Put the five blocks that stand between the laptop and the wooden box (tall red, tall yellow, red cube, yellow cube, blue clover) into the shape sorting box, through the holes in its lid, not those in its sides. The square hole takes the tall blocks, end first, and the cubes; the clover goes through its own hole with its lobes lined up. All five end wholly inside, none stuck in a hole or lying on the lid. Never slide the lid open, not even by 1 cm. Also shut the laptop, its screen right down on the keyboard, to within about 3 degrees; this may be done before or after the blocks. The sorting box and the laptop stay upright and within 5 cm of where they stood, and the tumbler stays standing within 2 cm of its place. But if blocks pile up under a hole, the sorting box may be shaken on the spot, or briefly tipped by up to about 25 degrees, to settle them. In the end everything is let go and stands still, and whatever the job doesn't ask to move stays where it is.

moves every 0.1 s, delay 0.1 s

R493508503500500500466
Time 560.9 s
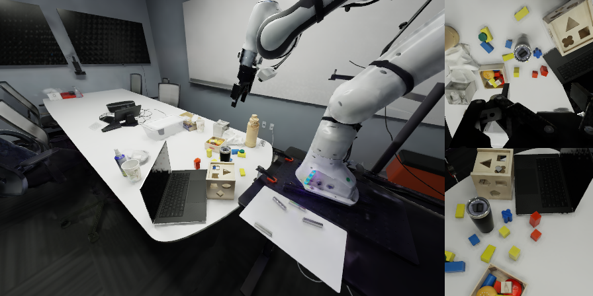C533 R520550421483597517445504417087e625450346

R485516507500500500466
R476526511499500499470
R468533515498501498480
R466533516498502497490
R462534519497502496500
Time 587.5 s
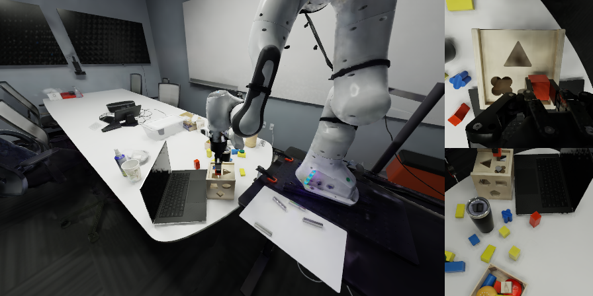C533 R499616379502600500498500400028e563457379

R488513498
R489512498500500501490
R489512498
R489512498
R490512498
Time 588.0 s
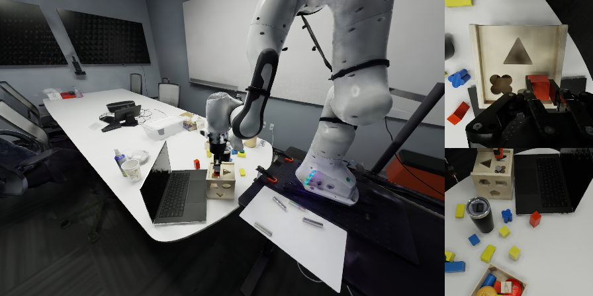C533 R498617379500600500497500400028e561458379

R491513498
R491513499
R491514499
R491514499
R491514498
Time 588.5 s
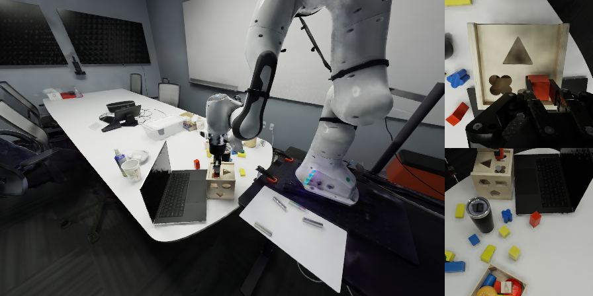C533 R498619379500600500497500400028e560459379

R492512498
R492511498
R492510498
R491509499
R491509499
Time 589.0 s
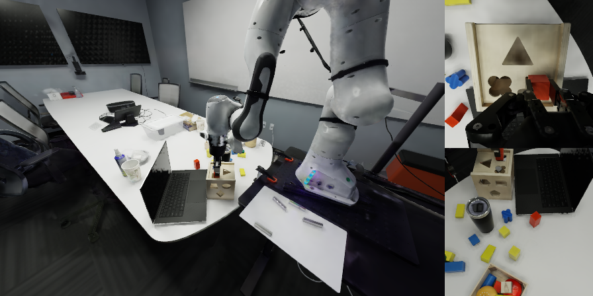C533 R497620379500600500497500400028e558460379

R493509499
R496509499
R498506499
hold
R499497500
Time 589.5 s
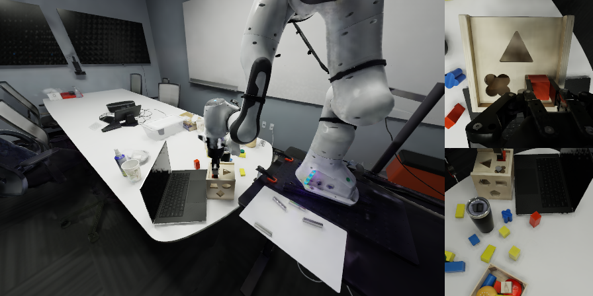C533 R496623379501600500498500400028e556462380

R500495501
R501495500
R501495500
R501496500
R501496500
R501496500
R501496500
R502497500
R502497500
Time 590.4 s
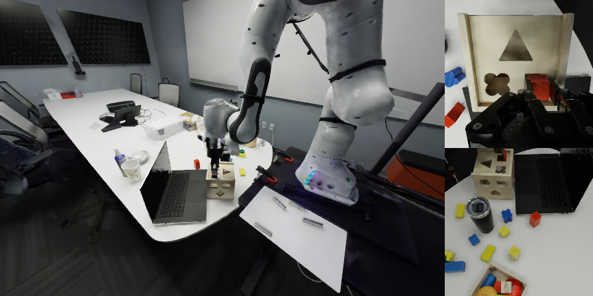C533 R495622379500600500498500400028e555462380

R502498500
R502499500
R502500500
R502501500
R502501499
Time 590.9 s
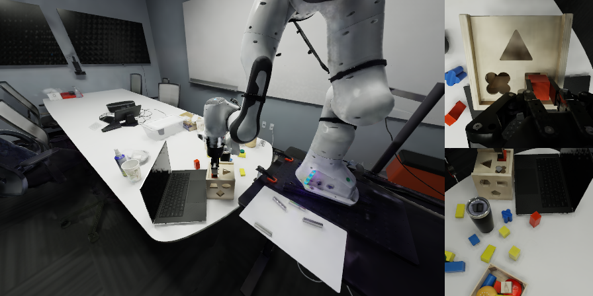C533 R495622379500600500498500400028e556461380

R502501499
R502501499501500500514
R502501500501500500511
R502501500501500500511
hold
hold
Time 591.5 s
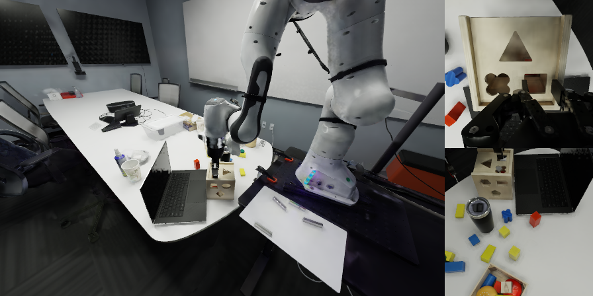C533 R495622378500600500498500400039e556461379

hold
hold
hold
hold
hold
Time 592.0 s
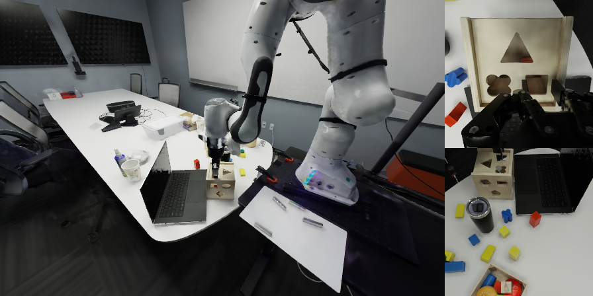C533 R496622379500600501498501400039e557461379

hold
R496492505
R493484510
R486480521499496500500
R481479531499492499500
R482484529499491498500
R478490533498489498500
R476496533498486498500
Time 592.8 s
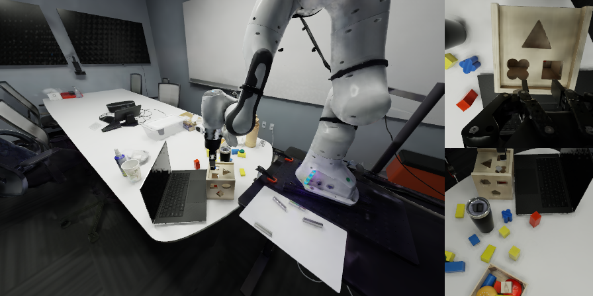C533 R491615387498600503503503400039e560459382

R473499535497484498500
R470505537497483498500
R468510537496483497500
R466513536496483497500
R465516536496483498514
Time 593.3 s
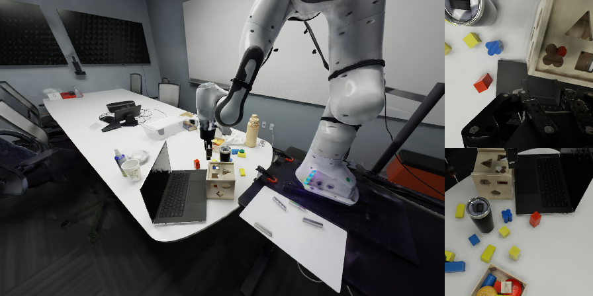C533 R484612402498600504521504402039e560461387

R464518536496483498514
R465520537496483498511
R465525536496482498500
R466530536496482498500
R467533535496482498500
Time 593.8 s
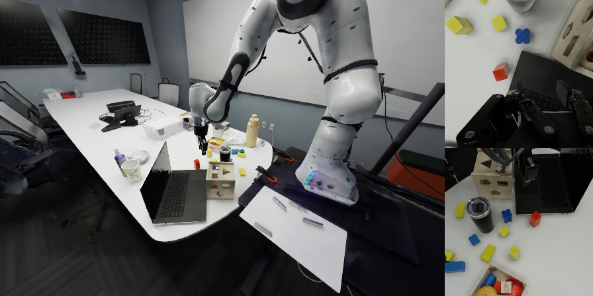C533 R474615417499600503539504408053e555468395

R469540531496482498500
R471544527496483499500
R474545522496484499500
R480537515496488499500
R483534511497491499500
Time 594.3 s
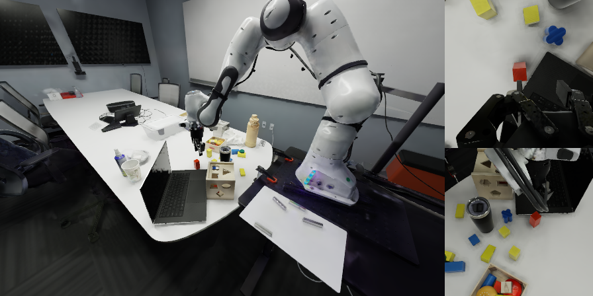C533 R467627428500600503557502418053e549480404

R486530508497494500500
R488528507497495500500
R490526506497496500500
R490523507498497500500
R491519506498497500500
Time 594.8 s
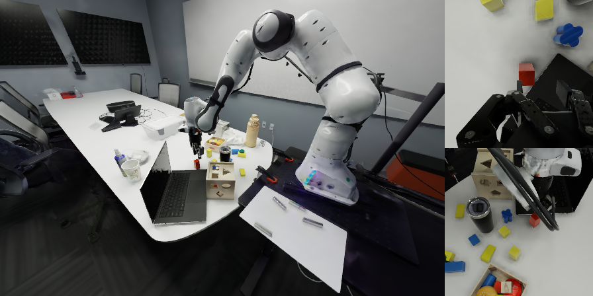C533 R465633429500600502560501420053e546487407

R492518506498498500500
R492517506498498500500
R493518506
R493519505498498500500
R493518505498498500500
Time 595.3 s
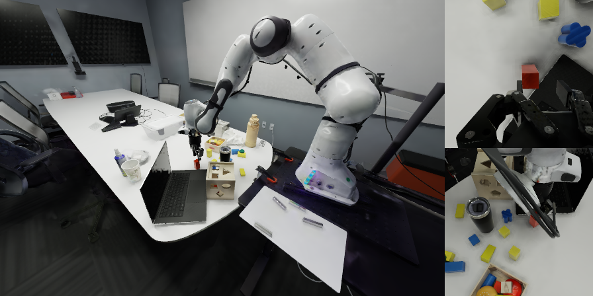C533 R464637430501600502560501420053e544490408

R493515504498498500500
R493513503498497500500
R494511503498497500500
R495510503
R495509502
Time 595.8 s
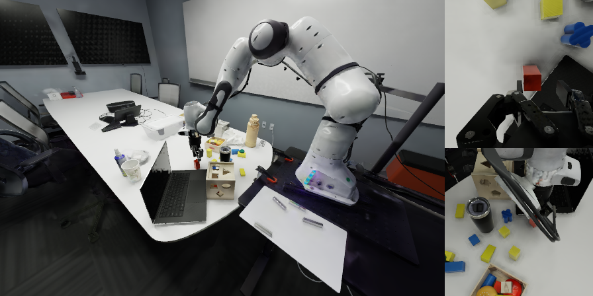C533 R464638431501600501560501420053e544492408

R496509502
R497507501
R499503500
hold
R499498497
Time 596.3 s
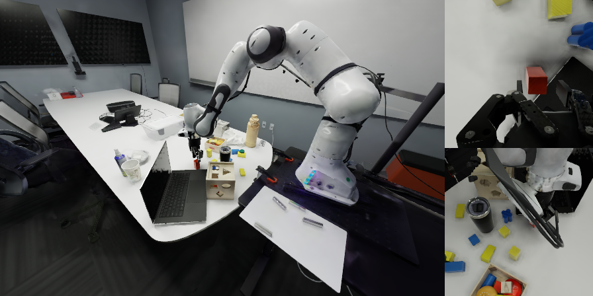C533 R463641432501600501562500422053e543495409

R500497497
R500498497
R501498498
R502498499
R502499499
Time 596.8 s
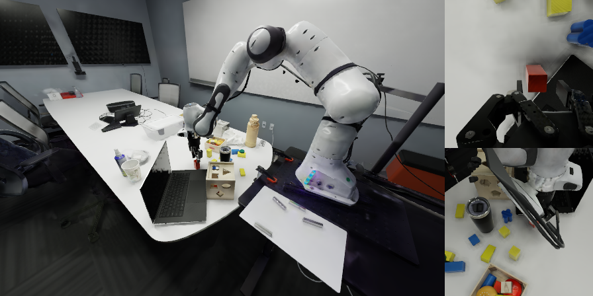C533 R462641431501600500562499421053e543495410

R502499500
R502499500
R502499500
R502499500
R502499499
R502499499
R502499499
R502499499
R501498499
R501498500
R501498500
R501498500
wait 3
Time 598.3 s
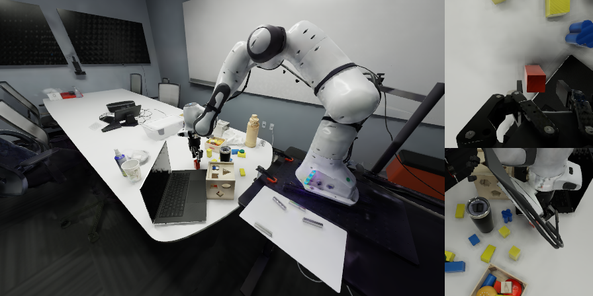C533 R463641431501600500562499421053e543495410

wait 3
R499505502
R499510503
R499513503
R498517502
R497518502
R496518501
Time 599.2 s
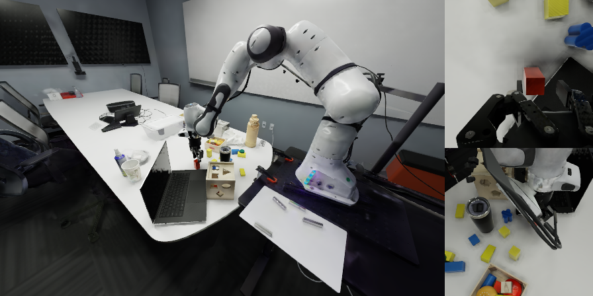C533 R464642431502600499562498421053e543495410

R494516502
R492514503
R490512504501499503500
R490511504502499503500
R489511504502499503500
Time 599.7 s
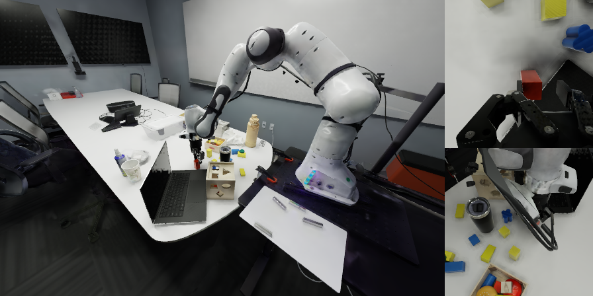C533 R465644431502600499562497421053e543496410

R490511504502499502500
R490511504501499502460
R491510504501499502460
R492507503501499502460
R495504503501500501460
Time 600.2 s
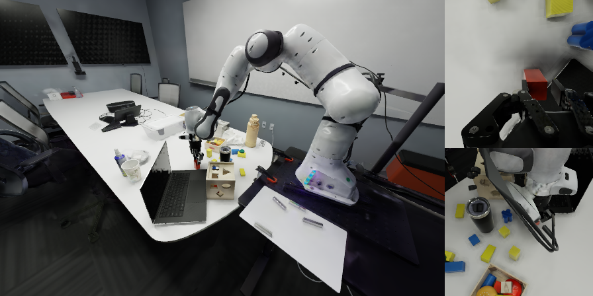C533 R463646431501600499562499421035e542497410

R498501502501500500469
R500501501501500500471
R501501500500500500471
R501501500500500500471
hold
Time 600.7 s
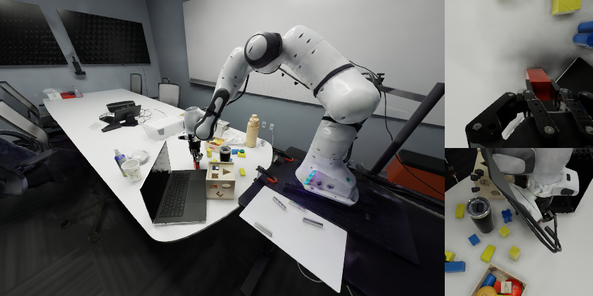C533 R462646432500600500563500422029e542498410

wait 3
R502491499
R503481497
R505464495500502499490
R507446493501503498490
R510427489502508496490
R516414484502512492490
R518429484501511492490
R522428480501512491490
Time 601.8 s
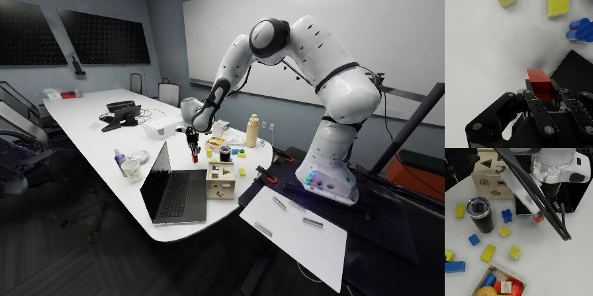C533 R460629432502600504557502418029e545488406

R525428477501514490490
R531425469501517489490
R527440472501513492490
R531439466501513492490
R537451461500513491490
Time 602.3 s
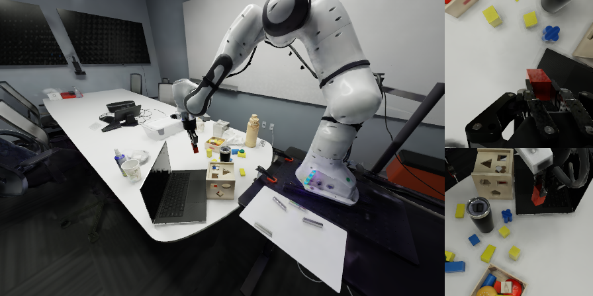C533 R463609427510599506544501410029e550475398

R542457455500514491490
R543461453500513491490
R545469450500513491490
R546475449500513491490
R547479449500513491490
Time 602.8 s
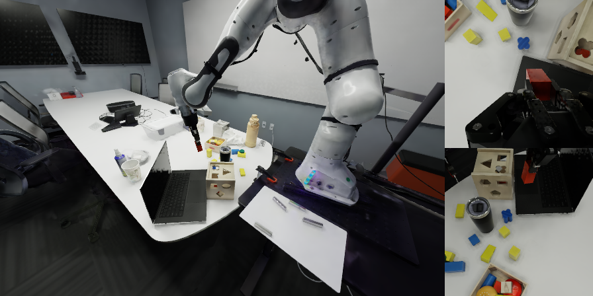C533 R472600414520598506531499405029e554466390

R548483448499513492490
R548485449499513492490
R548485450499513492490
R548487450500513491490
R547488450500513491490
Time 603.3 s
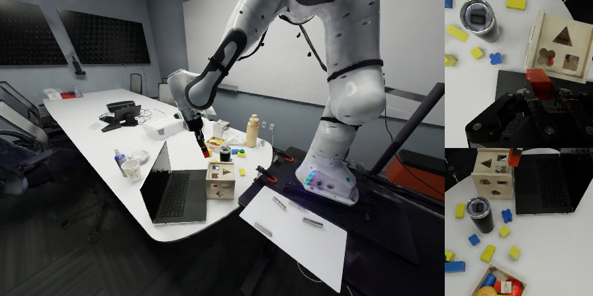C533 R483600398528596502517497401029e558462385

R546490452500513491490
R543494455499512492490
R540496461499511492490
R536497467499510493490
R531499473499508494490
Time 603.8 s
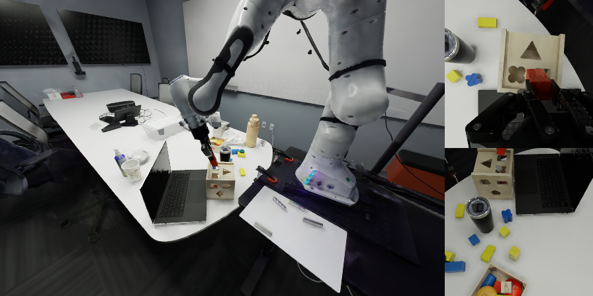C533 R493603385535594498504496400029e559460381

R527500478499507495490
R522500482499506495490
R515500485499505497490
R509500488500504498490
R505501489500503499490
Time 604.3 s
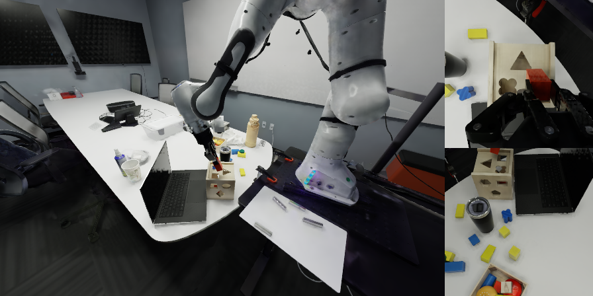C533 R497605381538592497499497400029e558460381

R503500490
R501501491
R499501493500502500490
R499500494
R501499494
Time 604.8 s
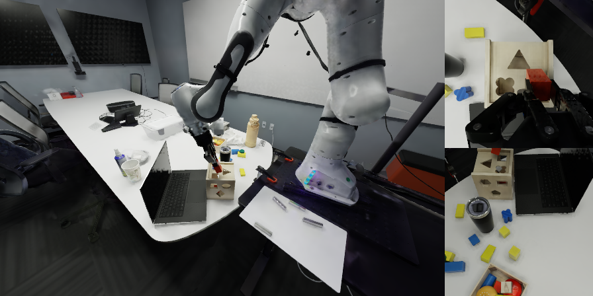C533 R496607380537593496498497400029e557461381

R502497495
R503496495
R503496495
R503496495
R504496496
R504496497
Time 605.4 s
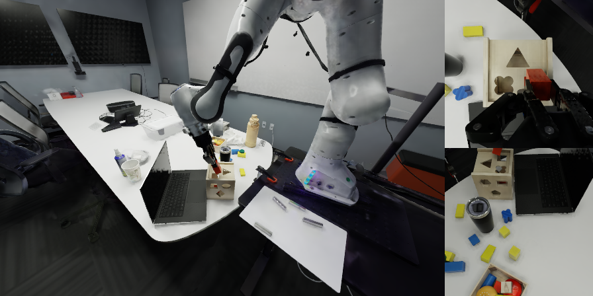C533 R495607379537593496498497400029e556461381

R504496498
R504496499
R504496499
R504496499
R503496499
R502496499
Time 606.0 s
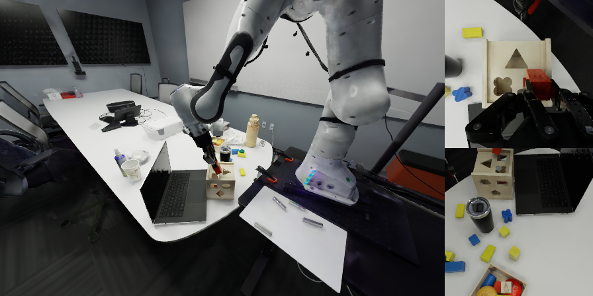C533 R496607379537593496497497400029e557461380

R502497499
R501499499
hold
R502501499
R502501499
hold
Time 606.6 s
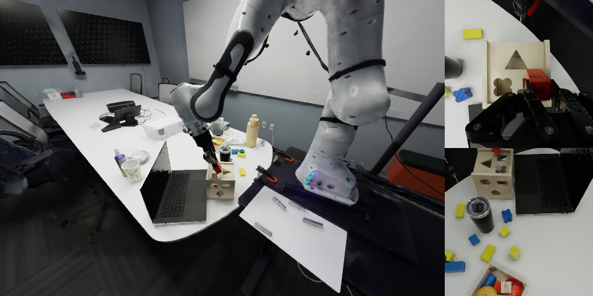C533 R496606379538592496497497400029e557461380

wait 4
R496504500
R494507500501499501490
R492510500
R489513500
R487516501501499502490
R486518502
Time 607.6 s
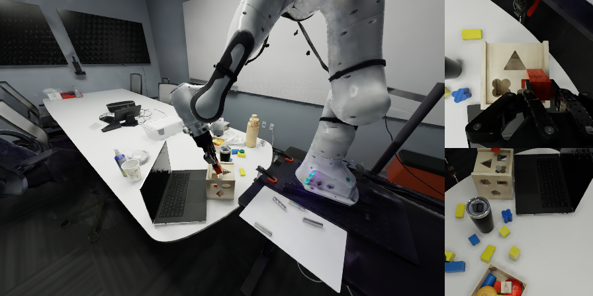C533 R496606378538593496497497400029e557461380

R486518503
R485518503502500502490
R485517504503499502490
R485516505503499502490
R486515505503500502490
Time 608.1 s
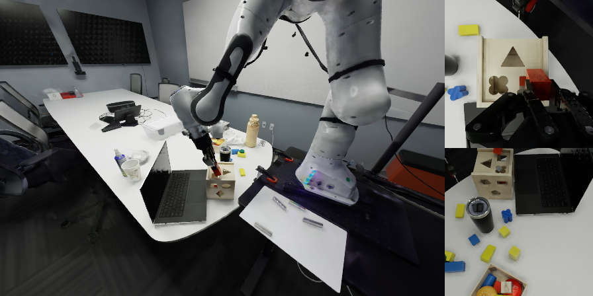C533 R495609377536593496498497400029e555462380

R486515506503500502490
R487514506504500502490
R487514506504500502490
R488515506503500502490
R488516506503500501490
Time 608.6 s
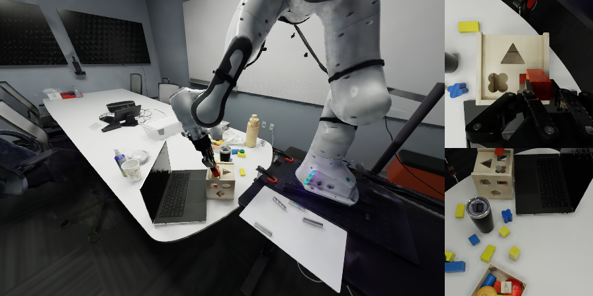C533 R494610377535594497499498400029e555463380

R489517506
R489518506
R489518506
R489518506
R489517506
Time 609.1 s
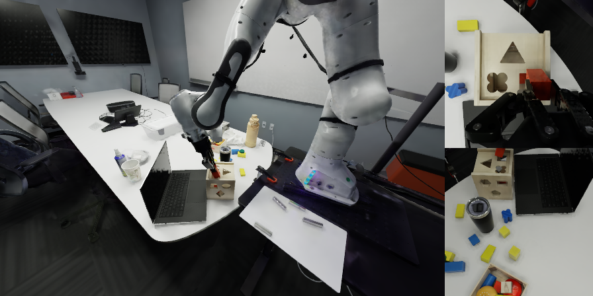C533 R494612377535593497499498400029e553464381

R490516506
R490516506
R490517506
R490517506
R490517506
R490517506
R490517506
R491517506
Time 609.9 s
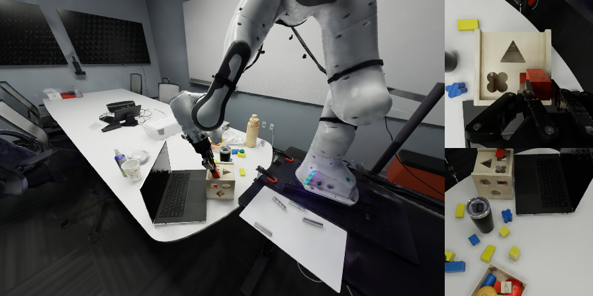C533 R494612377535594498499499400029e553464380

R492517506
R492517506
R492517506
R496507503
R500498500
R499495500
R499493500
R498488500
R498484500
R505481500500500499490
R513478501499500497490
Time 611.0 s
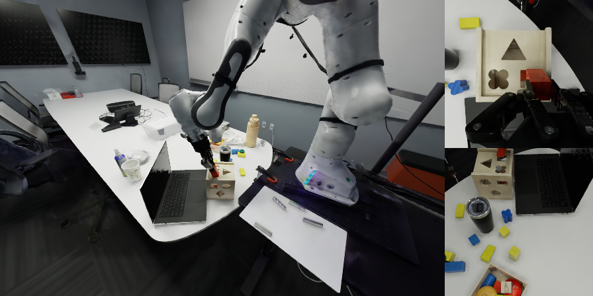C533 R493611377534594499499499400029e554463380

R521476501497500495490
R526475502495500495490
R526477502495499495490
R524479503495499495490
R519484501496499496490
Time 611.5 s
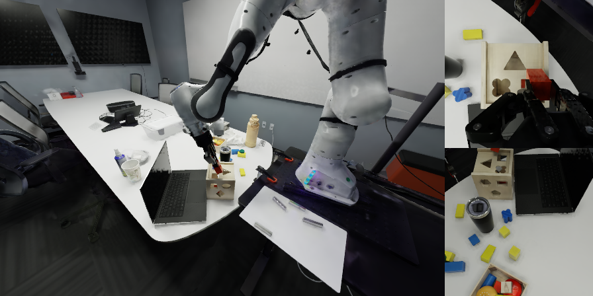C533 R498604379538592497498497400029e558460379

R513489499497499498490
R510492498497499498490
R508494497497499498490
R504497498498499499490
R500499499
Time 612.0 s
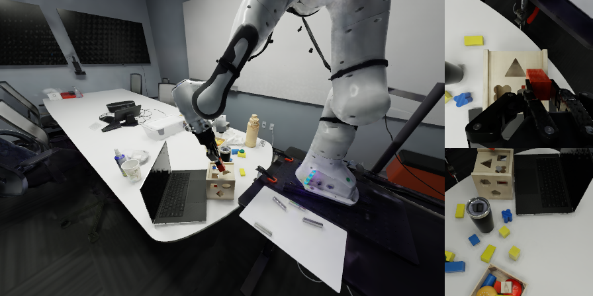C533 R500603379540592496498496400029e560459379

R497502499499499501490
R494504500
R494505500
R492507500500499502490
R489509500
R489509500
R489510500501499502490
R488511501
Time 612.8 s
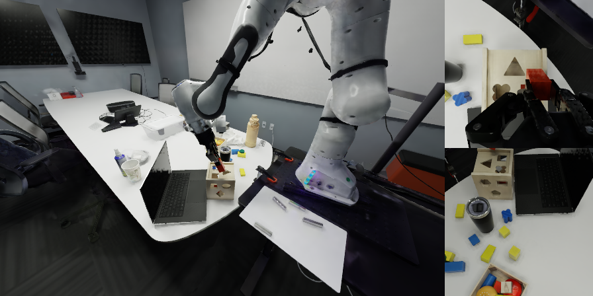C533 R499603378539592495498496400029e560459379

R488510501
R488510501
R489509501
R490508501
R490507502
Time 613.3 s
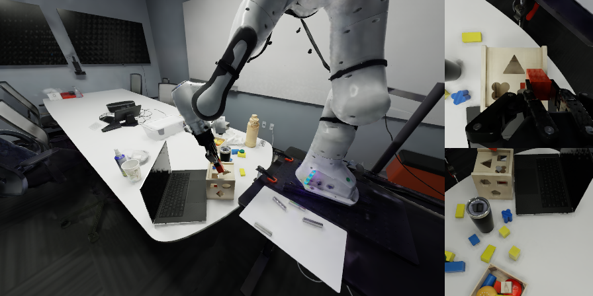C533 R498604378538592495498496400029e559459379

R490507502
R490507502
R492506501
R495505500
R497503500
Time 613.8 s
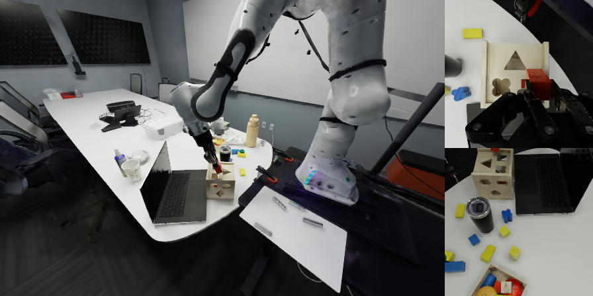C533 R496606378538593496499496400029e558460380

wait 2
R501498501
R501498501
R502498501
R502498501
R502498501
R502498501
R502498501
R502498501
R502498501
R502498501
R502499501
R502499500
R502499500
R502499500
R502500499
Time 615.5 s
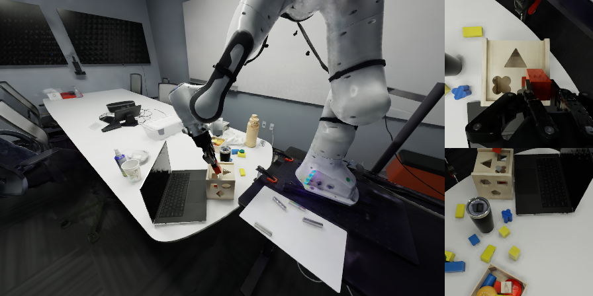C533 R496606379537593497499497400029e557461380

R500503499
R497507500501500501490
R494510500
R492513499
R490515498
R489516498501500501490
